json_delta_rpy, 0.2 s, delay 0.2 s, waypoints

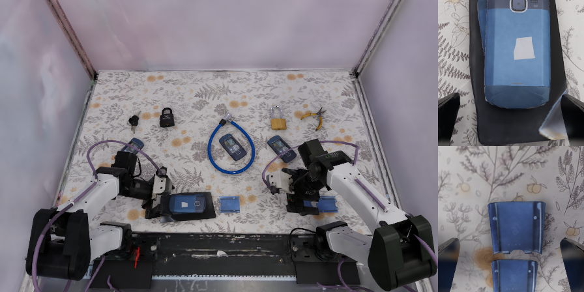R 145 -241 62, -3 32 -95, 100 1 -3, 85. L 145 172 52, 0 -84 -55, -100 1 -1, 84. Camera -176 -5 950, 50 2 -86, 1 -100 -2

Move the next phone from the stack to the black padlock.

{"right": {"position": {"x": 5.5, "y": 2.1, "z": 9.1}, "rotation": {"roll": 0.5, "pitch": -1.0, "yaw": -0.1}}, "left": {"position": {"x": -6.6, "y": -3.3, "z": -3.7}, "rotation": {"roll": -1.6, "pitch": 0.2, "yaw": -0.5}, "grip": 1.00}}
